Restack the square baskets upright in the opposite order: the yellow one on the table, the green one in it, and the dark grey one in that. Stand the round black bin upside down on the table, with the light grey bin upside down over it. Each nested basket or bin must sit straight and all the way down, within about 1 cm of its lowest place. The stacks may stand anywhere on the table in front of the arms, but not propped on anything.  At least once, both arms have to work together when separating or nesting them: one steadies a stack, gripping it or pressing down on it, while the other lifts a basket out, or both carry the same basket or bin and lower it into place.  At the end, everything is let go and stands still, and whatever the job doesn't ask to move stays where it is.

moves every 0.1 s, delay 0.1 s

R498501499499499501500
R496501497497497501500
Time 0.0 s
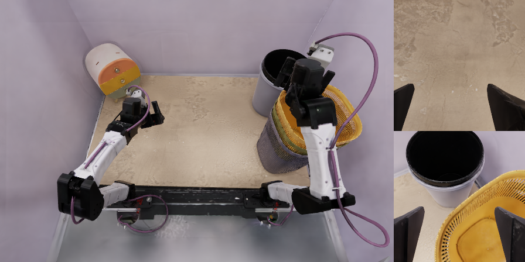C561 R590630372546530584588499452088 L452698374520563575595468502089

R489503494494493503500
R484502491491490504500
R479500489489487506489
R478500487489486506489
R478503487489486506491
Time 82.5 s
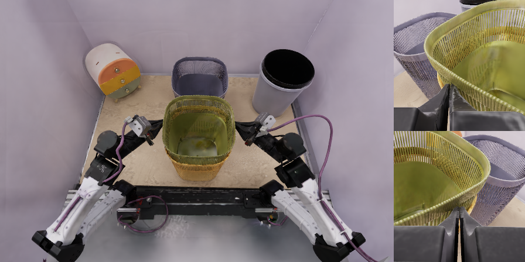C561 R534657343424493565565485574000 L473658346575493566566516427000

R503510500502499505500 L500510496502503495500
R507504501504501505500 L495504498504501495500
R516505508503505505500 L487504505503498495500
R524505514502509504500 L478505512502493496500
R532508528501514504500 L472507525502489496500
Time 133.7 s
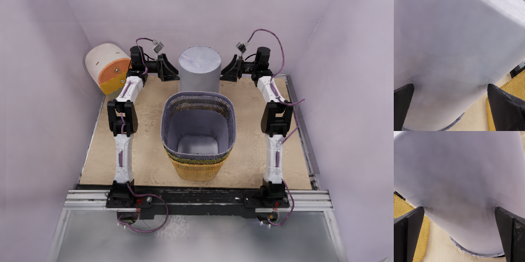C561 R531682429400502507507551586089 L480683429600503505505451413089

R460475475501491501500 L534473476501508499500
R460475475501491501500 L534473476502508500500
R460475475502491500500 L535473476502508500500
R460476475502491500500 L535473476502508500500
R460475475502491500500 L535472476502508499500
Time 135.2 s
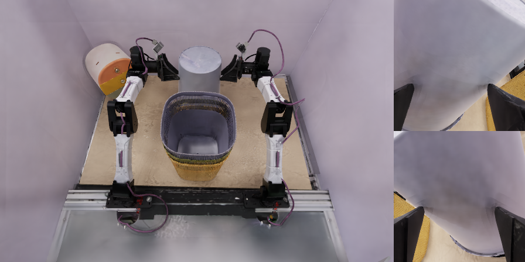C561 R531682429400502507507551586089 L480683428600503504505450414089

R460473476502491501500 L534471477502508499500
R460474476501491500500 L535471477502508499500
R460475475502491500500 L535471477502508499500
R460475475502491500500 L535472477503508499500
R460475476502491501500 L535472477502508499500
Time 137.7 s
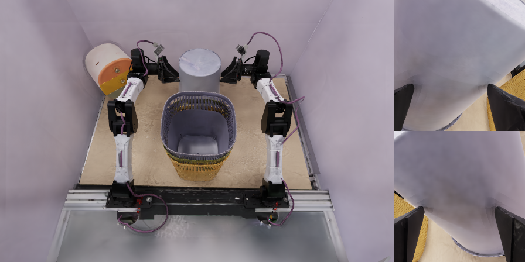C561 R531688429400502506506551586089 L480688428600503504505450413089

R469504483510493500500 L526502484511506499500
R471510484509494500500 L524506486511505500500
R474513487509496500500 L521511488509505500500
R477518489507496500500 L517517489508504500500
R483518491505498500500 L511517491506502500500
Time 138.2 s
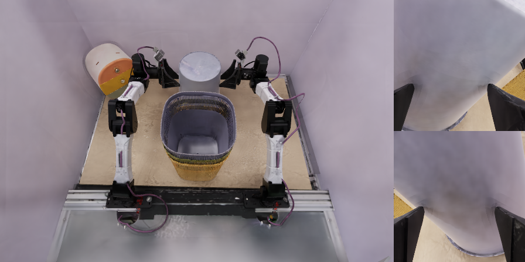C561 R531691428400501505505539592089 L480692427600502503504462408089

R489518493504499500500 L506517493505500500500
R497514493503503500500 L498511493505497500500
R505508493503506499500 L490504493506494500500
R513497489506509499500 L482494489508490501500
R519481486510513499500 L475479487512487501500
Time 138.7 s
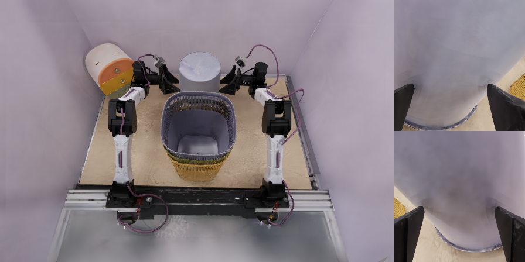C561 R532701425400502509508538592089 L479702425600502507507463407089

R525465482516517498500 L470464482517484502500
R529453481522520497500 L466453480522481502500
R530449479525523497500 L465452477524478503500
R529453476524524496500 L467456474523476503500
R519464485519519497500 L477466483519482503500
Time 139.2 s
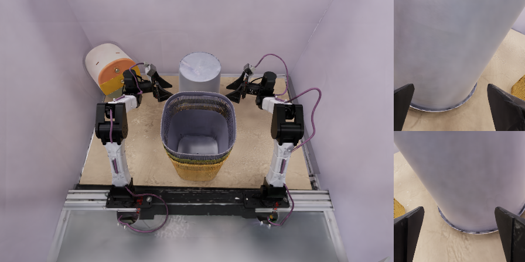C561 R540695413404502528527527592089 L470695414596503527527475407089

R518469486517518497500 L479469484517482503500
R518472489516518497500 L480472487515483502500
R519477483513518497500 L478478481512482502500
R516475491512515498500 L481477488511486502500
R514473494512513498500 L483475492512488502500
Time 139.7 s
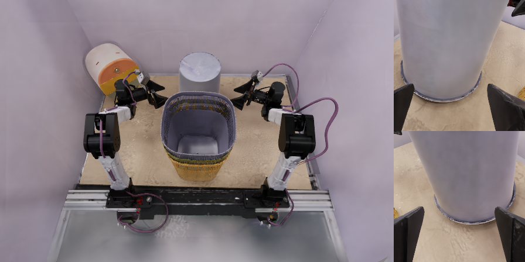C561 R545690405410502543543516589089 L465690405590502543543486411089

R513477495511512498500 L485478493511489502500
R513483492508512498500 L485484490508489501500
R513482493508511498500 L485484490508490501500
R511480494509510498500 L486482492508491501500
R510483496508508498500 L487483494508492501500
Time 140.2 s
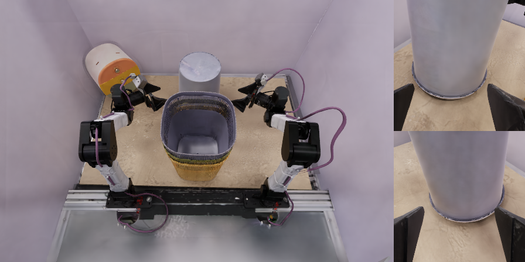C561 R548686401414500551551510585089 L462687402586501551551492414089

R510485496507508499500 L488484494507493501500
R510485496507508499500 L488485493507493501500
R510485495507508499500 L489485493507493501500
R508484497506507499500 L490486494506494501500
R507484499506506499500 L491486497506495500500
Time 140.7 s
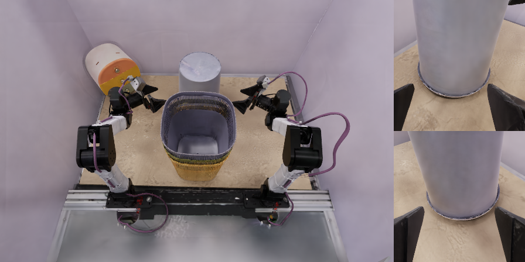C561 R549686399417500555555508583089 L460686400583500555555495417089

R506486501506505499500 L492488498505496500500
R506489500505504499500 L493490498504497500500
R506489500504504499500 L493490498504497500500
R506489500504504499500 L493490498504497500500
R505489500504503499500 L494491498503497500500
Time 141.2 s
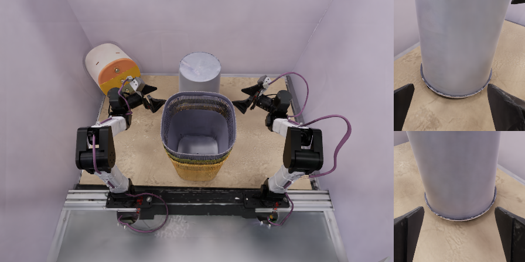C561 R550684399418499557557505582089 L459685400582499557557497418089

R503493500503502500500 L496492499503498500500
L499496500
R500503501
R500502501 L500503500
L500503500
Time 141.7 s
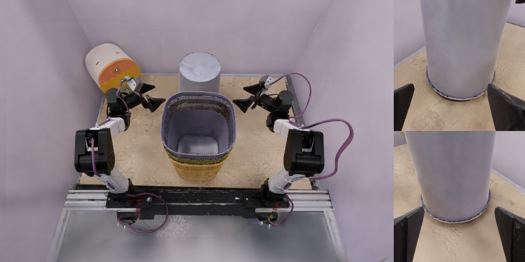C561 R551681399419497559559502581089 L458682400581497558558500419089

R500502501 L500503500
R500502500
R500503500
R500503500
R499503500
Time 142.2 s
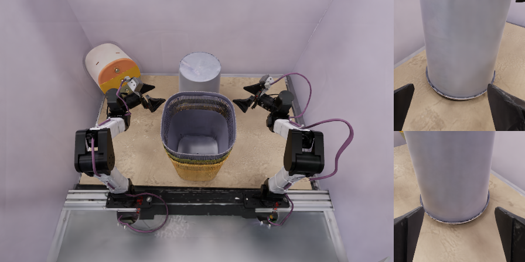C561 R551681399419497559559502581089 L458682400581498558558500419089

R499503500
R499503500
R499503500
R499503500
R499502500
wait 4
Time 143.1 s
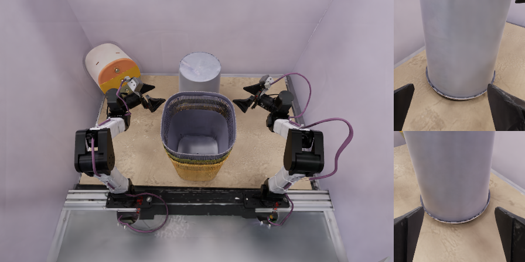C561 R551682399419497559559502581089 L458682400581498558558500419089

hold
hold
hold
hold
hold
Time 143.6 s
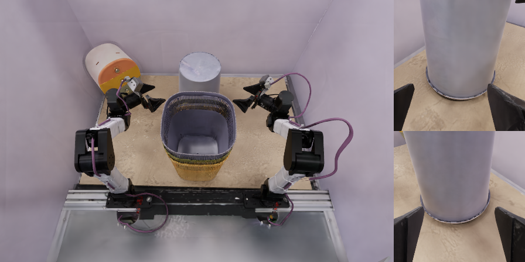C561 R551682399419497559559502581089 L458682400581498558558500419089

hold
hold
hold
hold
hold
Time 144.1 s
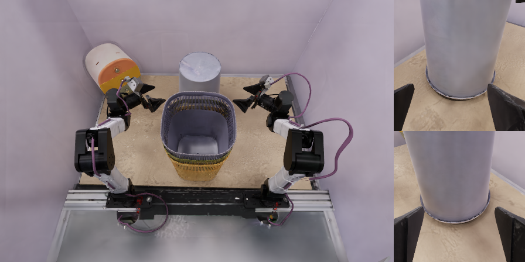C561 R551682399419497559559502581089 L458682400581498558558500419089

done
